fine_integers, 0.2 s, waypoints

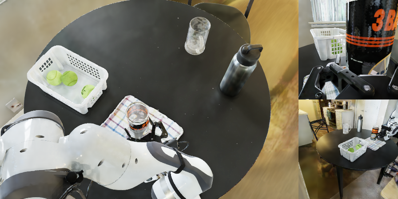R 550 -121 107, 30 95 -1, 96 -30 0, 87. Camera 332 -373 950, 34 29 -89, 64 -76 0
55036,-12146,10680,-14360,-10615,-14230,8743

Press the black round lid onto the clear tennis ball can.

54794,-12210,10916,-14392,-10610,-14136,8780
